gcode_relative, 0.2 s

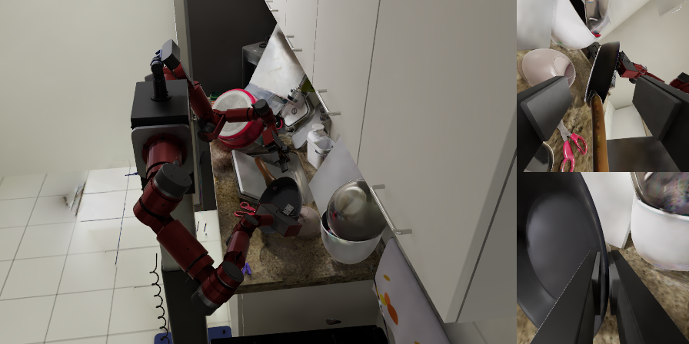R 435 -200 305, 66 57 -49, 60 -79 -12, 6. L 437 87 356, 1 -97 -23, -54 -19 82, 60. Camera 109 -1553 1459, 12 82 -56, 99 -14 0

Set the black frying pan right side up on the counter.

T1 G91 G1 X-7.7 Y-1.4 Z-9.3 A-0.3 B4.5 C-1.1 S0.0
T2 G91 G1 X5.0 Y1.7 Z-3.5 A2.3 B-3.2 C-0.5 S59.7
